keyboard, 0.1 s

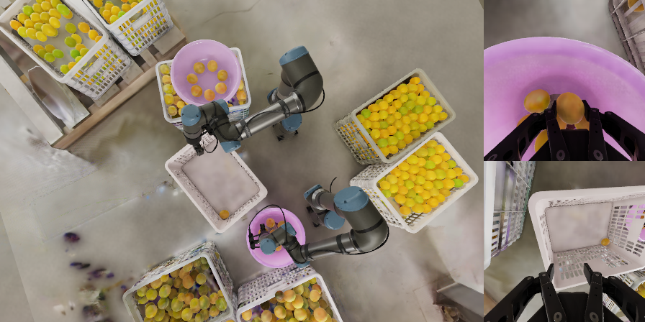R -228 1114 153, -10 95 -31, 57 -20 -80, 65. L 141 1405 -334, 0 100 0, -20 0 98, 53. Camera 1473, 1 100 8, 100 -1 0

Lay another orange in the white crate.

R> d8 r13 w26 i1 j1 L> x40
